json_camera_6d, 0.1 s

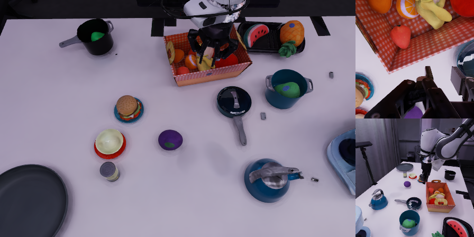R 87 -170 712, -8 47 88, 97 25 -4, 32. Camera 721, 0 -45 -89
{"arm": {"position": [0.087, -0.170, 0.712], "rotation": [0.243, -0.845, 0.475, 0.966, 0.253, -0.045], "gripper": 0.032}}

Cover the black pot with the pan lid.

{"arm": {"position": [0.159, -0.128, 0.702], "rotation": [0.040, -0.892, 0.450, 0.999, 0.044, -0.003], "gripper": 0.032}}
